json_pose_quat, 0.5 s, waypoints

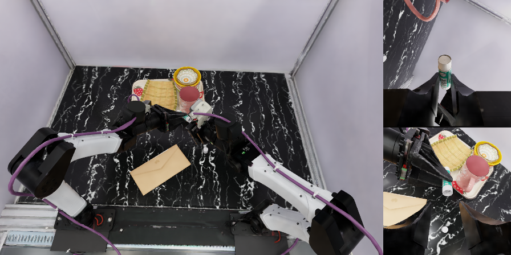R 291 -65 200, 69 64 -32, 72 -67 21, 49. L 337 -21 175, 57 -77 -29, 45 0 89, 19. Camera -128 -50 870, 52 -1 -86, 3 -100 2
{"right": {"position": [0.291, -0.065, 0.200], "rotation": [0.151, -0.718, -0.380, -0.563], "gripper": 0.049}, "left": {"position": [0.337, -0.021, 0.175], "rotation": [0.592, 0.702, 0.388, 0.082], "gripper": 0.019}}

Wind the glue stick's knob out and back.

{"right": {"position": [0.296, -0.058, 0.194], "rotation": [-0.111, -0.477, -0.659, -0.571], "gripper": 0.048}, "left": {"gripper": 0.000}}
